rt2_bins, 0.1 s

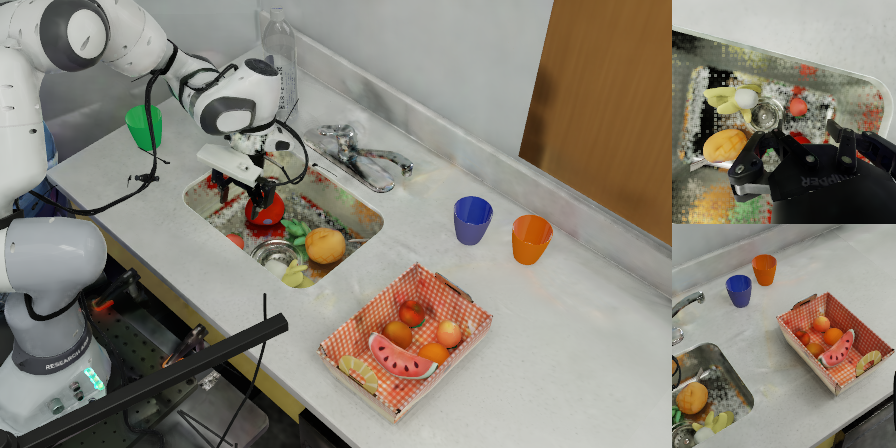R 483 77 -31, -27 2 -96, -20 98 8, 75. Camera -265 -872 1288, 49 44 -75, 67 -74 0

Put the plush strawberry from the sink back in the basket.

0 125 129 118 128 128 128 38
